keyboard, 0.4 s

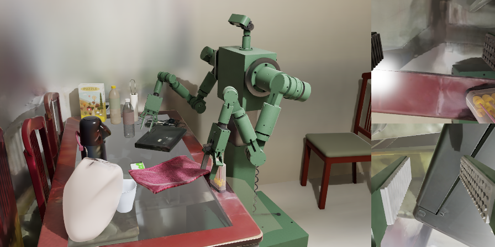R -249 808 2122, -30 92 -25, 95 32 4, 47. L 90 725 1366, -26 96 -9, -32 0 95, 85. Camera 878, 0 34 94, 100 0 0

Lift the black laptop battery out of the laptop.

R> a3 r2 w2 k12 e9 l6
